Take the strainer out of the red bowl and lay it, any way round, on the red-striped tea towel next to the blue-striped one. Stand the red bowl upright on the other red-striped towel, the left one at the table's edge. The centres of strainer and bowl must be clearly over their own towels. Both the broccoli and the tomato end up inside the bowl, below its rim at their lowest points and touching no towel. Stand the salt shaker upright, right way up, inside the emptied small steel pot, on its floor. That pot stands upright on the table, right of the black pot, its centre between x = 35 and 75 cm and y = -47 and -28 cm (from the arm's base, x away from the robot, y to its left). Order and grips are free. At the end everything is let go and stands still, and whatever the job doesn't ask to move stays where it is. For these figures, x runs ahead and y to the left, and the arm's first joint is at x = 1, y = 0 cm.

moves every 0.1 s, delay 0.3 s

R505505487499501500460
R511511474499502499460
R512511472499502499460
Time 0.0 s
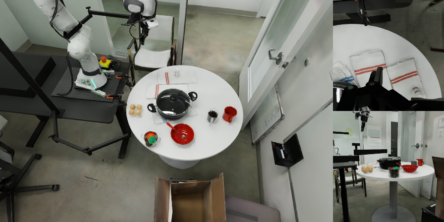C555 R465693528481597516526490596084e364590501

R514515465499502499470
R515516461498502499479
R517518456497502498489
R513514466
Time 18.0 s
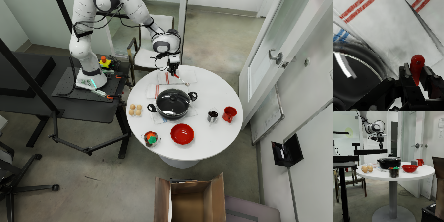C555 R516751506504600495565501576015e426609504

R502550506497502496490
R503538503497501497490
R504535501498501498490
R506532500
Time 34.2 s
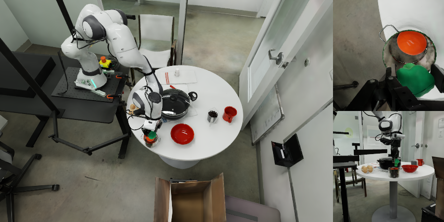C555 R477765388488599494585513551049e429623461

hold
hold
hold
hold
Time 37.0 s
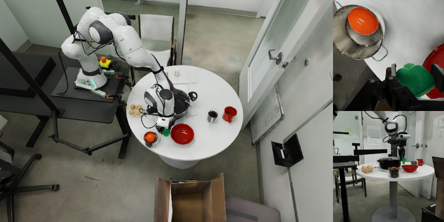C555 R502764392500600494586503552049e434629462

R554517497499501494490
R549518497499501494490
R541525497500501496490
R533532497500501497490
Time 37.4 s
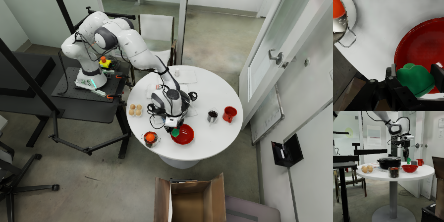C555 R514765393505600493586499552049e437635461

R523528497
R515530497
R510529497
R508527497
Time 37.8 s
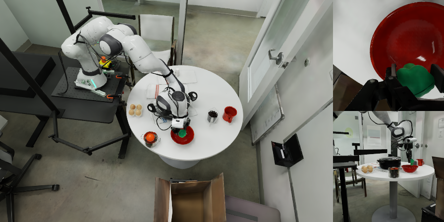C555 R526769393510599493585495552049e440643460

R507522497
R507520497
R507518497
R507517498
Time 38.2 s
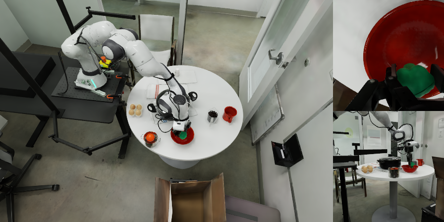C555 R527777393510599494586495552049e442649459

R507517498
R506517498
R506517498
R506516498
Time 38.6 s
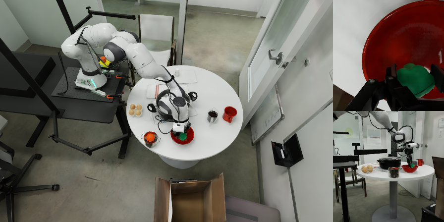C555 R527780393510599494586495552049e443652458

R506513498
R506510498
R506508498
R506507499
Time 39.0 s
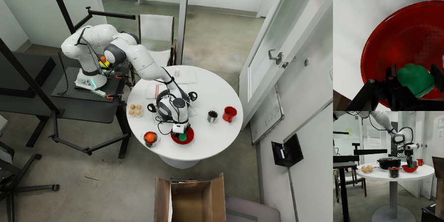C555 R527783393510599494586495551049e443654458

R506507499
R506507499
R505507499
R503505499
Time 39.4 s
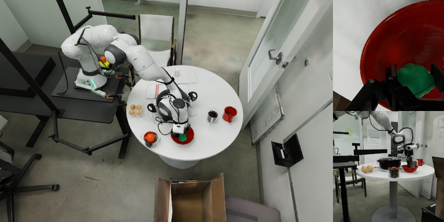C555 R528784393510599494586494551048e443655458

R502503499
hold
hold
hold
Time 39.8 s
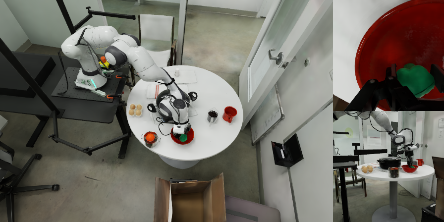C555 R529785393511599493586494551048e443657458

hold
hold
R499501500500500500516
R499501500500500500516
R499501500500500500516
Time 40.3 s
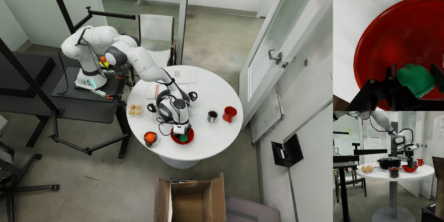C555 R529785393511599493586494551048e443657458

R499500500500500500509
R500498499
R501496499
R501496500
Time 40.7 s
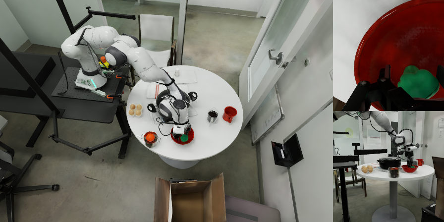C555 R529786393511599493586494551064e443658457

R501496500
R500497500
R499498501
R499498501
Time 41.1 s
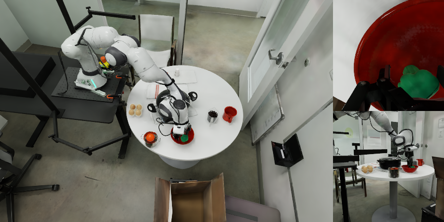C555 R529786393512599493586494551065e443658457

R496485503
R494471504
R485460504500501501500
R474454504501502502500
R458462503502504504500
